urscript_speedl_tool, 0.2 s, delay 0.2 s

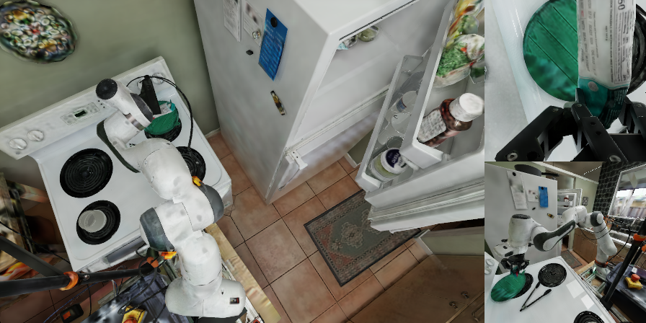R -428 916 556, -5 95 31, 29 31 -91, 35. Camera 1073, 0 94 35, 100 0 0

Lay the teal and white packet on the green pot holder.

speedl(in_tool([-0.021, -0.020, 0.104, 0.00, -0.03, -0.05]), a=5)
rq_move(255)
